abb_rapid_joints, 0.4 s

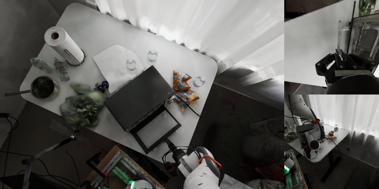R joints 12 16 -21 -158 89 129 -81, 322 78 50, 15 70 -69, 15 68 72, 15. Camera 308 264 1126, 13 10 -99, 64 -76 0
MoveAbsJ [11.6,16.1,-20.8,-158.2,89.3,129.3,-81.2], vmax, fine, tool0;
g_MoveTo 14.6;

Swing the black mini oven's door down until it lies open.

MoveAbsJ [9.8,22.2,-20.5,-155.9,91.5,125.3,-86.4], vmax, fine, tool0;
g_MoveTo 0.3;
